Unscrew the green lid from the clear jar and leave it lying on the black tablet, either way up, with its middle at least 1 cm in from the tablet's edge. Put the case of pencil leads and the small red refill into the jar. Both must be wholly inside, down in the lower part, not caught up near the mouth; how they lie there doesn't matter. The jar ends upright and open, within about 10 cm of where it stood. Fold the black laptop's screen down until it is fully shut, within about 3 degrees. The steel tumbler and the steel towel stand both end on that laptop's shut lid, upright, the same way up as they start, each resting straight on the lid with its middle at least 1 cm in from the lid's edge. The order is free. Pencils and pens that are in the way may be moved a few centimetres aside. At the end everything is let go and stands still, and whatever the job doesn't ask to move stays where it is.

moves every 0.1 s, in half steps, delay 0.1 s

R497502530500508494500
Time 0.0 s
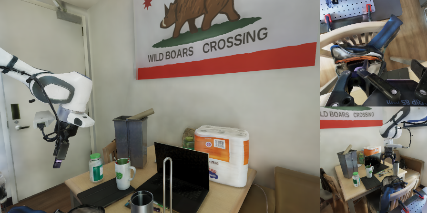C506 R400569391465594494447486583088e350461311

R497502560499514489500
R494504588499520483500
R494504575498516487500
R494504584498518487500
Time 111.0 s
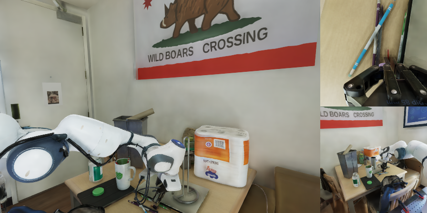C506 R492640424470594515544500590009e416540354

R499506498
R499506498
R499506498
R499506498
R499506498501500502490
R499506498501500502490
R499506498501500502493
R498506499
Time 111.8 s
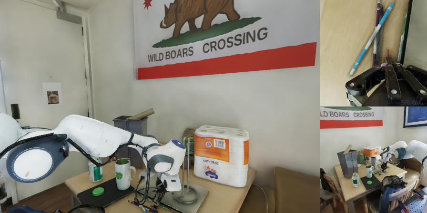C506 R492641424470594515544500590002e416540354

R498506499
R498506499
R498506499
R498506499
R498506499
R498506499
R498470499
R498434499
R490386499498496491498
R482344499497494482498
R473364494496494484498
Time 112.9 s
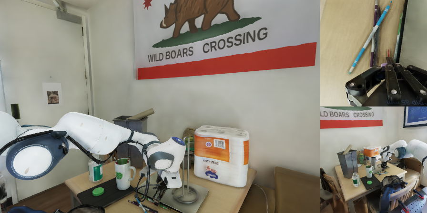C506 R494635425473595516544497590002e415536354

R455352484493492481498
R446352477490490476498
R430348475488488471498
R411340477487486467498
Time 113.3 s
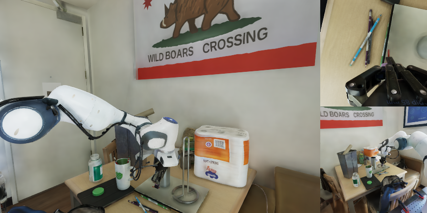C506 R494615428483597516542492590002e409516355

R418380475489490476498
R393394480489490476498
R377406486487492473498
R371424490487492473498
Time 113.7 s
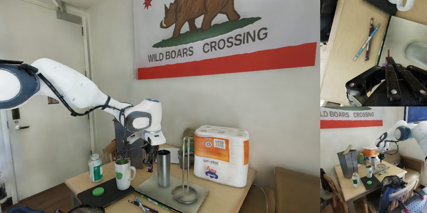C506 R486597430496599513535489593002e397496354

R367434497489494476498
R371444497490494476498
R402458487491496481498
R408460487493496483498
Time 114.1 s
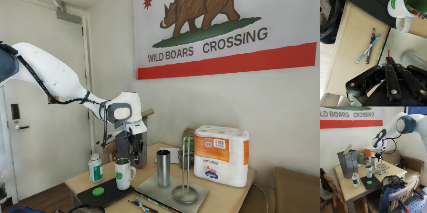C506 R470590434507599509530490595002e384484352

R409460489493496481498
R402458498494494479498
R415460497495496482498
R410460502495496482498
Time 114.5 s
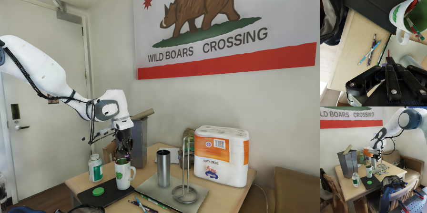C506 R459586436515599506527490596002e377478349

R411460504496496480498
R406458507494494477498
R419464505495494482498
R417466511495494482498
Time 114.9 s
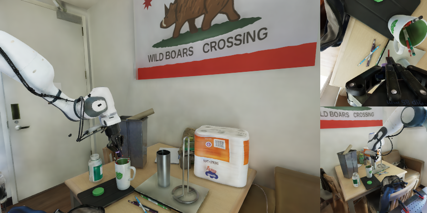C506 R447583440523597504524490596002e370475348

R420466516496494480498
R416466523494494477498
R428470516496496480498
R427474522496496480498
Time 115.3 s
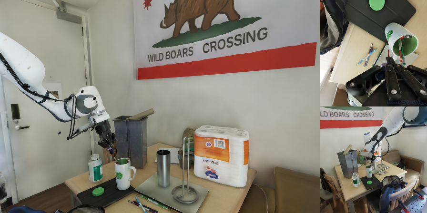C506 R436581446531595503521490597002e366473347

R428476524492496479498
R424476531490494476498
R436476525491496481498
R441480536490496478498
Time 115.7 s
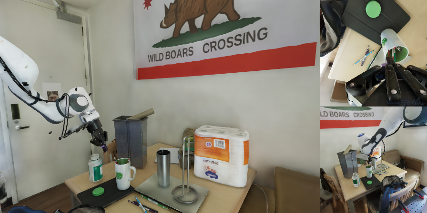C506 R426580451539592502517490598002e362473349

R448484549490496476498
R445488563489496474498
R456490556490498478498
R456492562490498476498
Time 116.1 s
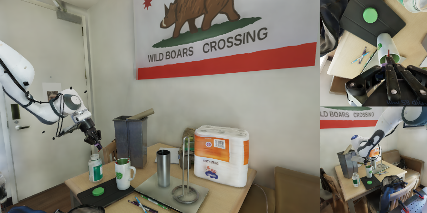C506 R416580458546589501513492599002e358475352

R461492568491498474498
R456492577490498472498
R463490566492498477498
R460494569492498477498
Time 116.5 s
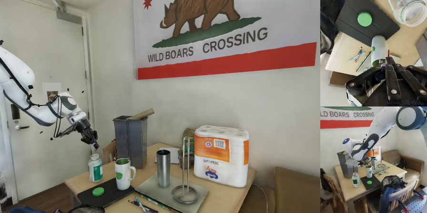C506 R409582466553585498511495599002e355480360

R462494572491498474498
R457496579490496472498
R465494569493498475498
R473516556496498480498
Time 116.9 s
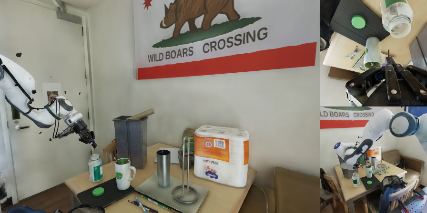C506 R402584476560580496508499600002e351487368

R485528542497500482498
R495534532498502485498
R500530521500502487498
R502522515499502489498
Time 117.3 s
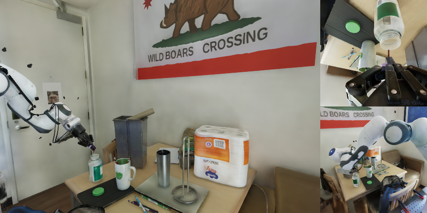C506 R398592481564577496507500600002e349495374

R501512511500500492498
R501504511500500492498
R501500511502500492498
R501498511502500492498
